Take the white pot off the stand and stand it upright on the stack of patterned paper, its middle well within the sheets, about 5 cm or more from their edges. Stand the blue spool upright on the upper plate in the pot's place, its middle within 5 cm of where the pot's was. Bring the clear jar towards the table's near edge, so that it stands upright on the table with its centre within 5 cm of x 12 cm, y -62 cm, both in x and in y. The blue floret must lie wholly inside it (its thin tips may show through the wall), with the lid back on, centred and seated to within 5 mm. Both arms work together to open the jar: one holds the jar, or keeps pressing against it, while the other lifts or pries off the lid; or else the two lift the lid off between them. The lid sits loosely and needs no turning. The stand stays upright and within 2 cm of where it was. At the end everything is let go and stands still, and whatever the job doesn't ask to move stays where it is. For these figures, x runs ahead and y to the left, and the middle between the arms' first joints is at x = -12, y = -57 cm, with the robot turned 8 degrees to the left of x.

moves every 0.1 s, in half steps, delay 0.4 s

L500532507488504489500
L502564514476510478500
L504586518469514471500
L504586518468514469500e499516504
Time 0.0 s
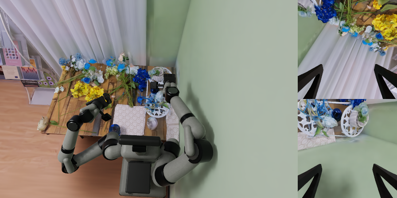C562 R532717392503582558500442582089e548654279 L432718366504565576414541470089e393744275

L504590518468514469500e496514512
L504580518471514469500
L502578518472514470500
L504590518467516471500
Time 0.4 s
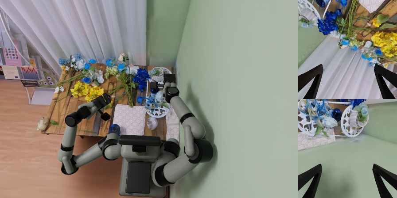C562 R532717392503582558500442582089e548654279 L433736370526577558421552467089e393745275

L508590516467514471500
L510588517468512469500e488504541
L518588513467508471500e491508540
L519576514470504473500
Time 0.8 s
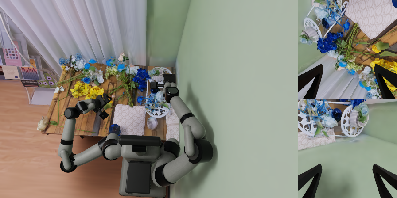C562 R532717392503582558500442582089e548654279 L432751373546580540429559462089e391746278

L527572514469500475500
L540586506464498474500
L550586499464492479500e489484539
L554586497463486483500e492480541
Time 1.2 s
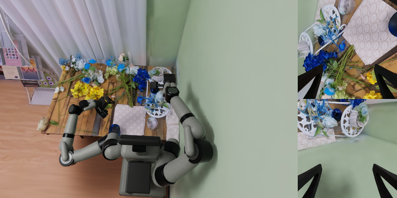C562 R532717392503582558500442582089e548654279 L435770376565574517442563449089e388745285

L568572495466480485500
L573566494467478491500
L583562484467476494500
L582562478467474498500
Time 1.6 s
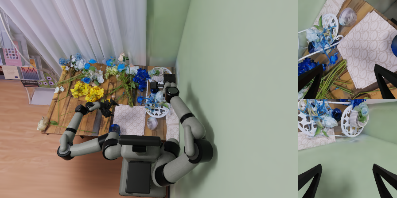C562 R532717392503582558500442582089e548654279 L444790375577563501457554428089e386739294

L588558474466472500500e518438594
L590568464463472503500
L593572456463472500500
L593568456464472499500e563484617
